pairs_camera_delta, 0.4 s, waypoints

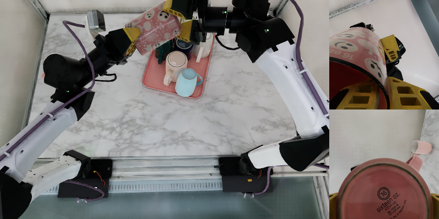R 15 -226 503, -96 -13 25, 23 17 96, 85. L -63 -181 475, 83 -52 -18, -11 17 -98, 6. Camera 810, 0 -32 -95

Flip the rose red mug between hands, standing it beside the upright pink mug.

R: position x=-1 y=-2 z=-2 rotation rx=+3.4 ry=+0.1 rz=-0.5 grip=+8 | L: position x=+0 y=-5 z=+1 rotation rx=-1.4 ry=+1.0 rz=-0.6 grip=-6
